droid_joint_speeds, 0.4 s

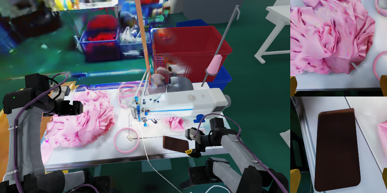R joints -13 57 22 -49 -45 -82, 154 -227 154, 23 67 -71, 95 -31 1, 93. L joints 12 78 97 -84 5 12, 276 354 392, 44 0 -90, -1 -100 -1, 93. Camera -91 11 907, 62 -3 -78, -8 -100 -3

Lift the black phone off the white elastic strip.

[0.00, -0.01, -0.01, 0.01, 0.00, 0.01, 0.00, 0.00, 0.00, 0.00, 0.00, 0.00, 0.00, 0.00]
